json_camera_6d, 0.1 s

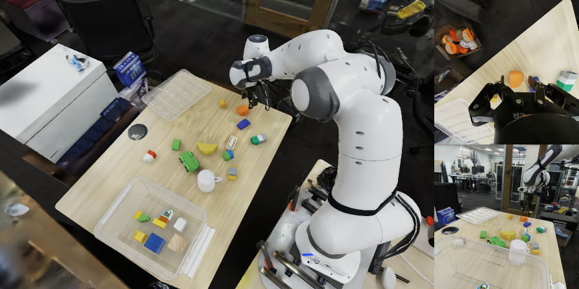R 147 -205 1138, 0 53 85, 39 78 -49, 68. Camera 939, 0 -51 -86
{"arm": {"position": [0.147, -0.205, 1.138], "rotation": [0.920, -0.334, 0.208, 0.393, 0.780, -0.487], "gripper": 0.068}}

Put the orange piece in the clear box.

{"arm": {"position": [0.137, -0.183, 1.166], "rotation": [0.921, -0.336, 0.199, 0.390, 0.791, -0.472], "gripper": 0.069}}
